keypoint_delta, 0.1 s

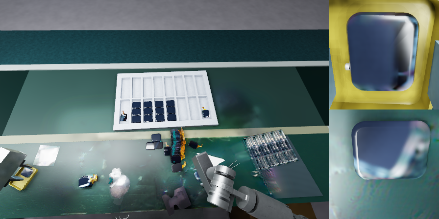R 178 728 26, 0 100 0, 37 0 -93, 59. L -595 739 39, 0 100 0, 36 0 93, 45. Camera 770, 3 90 43, 100 -3 0

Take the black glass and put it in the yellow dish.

R510496501496501502503501496 L500500500499500495502499504
